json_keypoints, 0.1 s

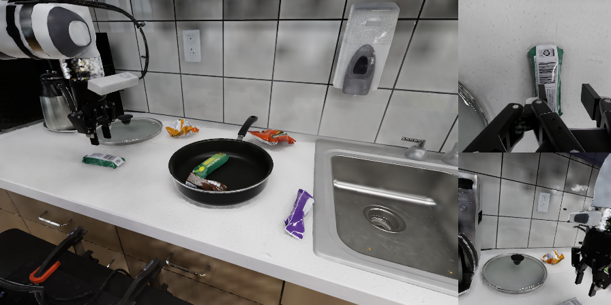R 434 206 94, 1 3 -100, -100 -9 -1, 43. Camera 9 -335 362, 83 30 -47, 34 -94 1
{"arm": {"points": [433.1, 202.9, 213.9, 465.1, 208.8, 94.3, 402.7, 203.4, 93.7]}}

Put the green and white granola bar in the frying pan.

{"arm": {"points": [439.2, 218.7, 212.3, 469.7, 222.4, 92.2, 407.9, 215.5, 92.4]}}
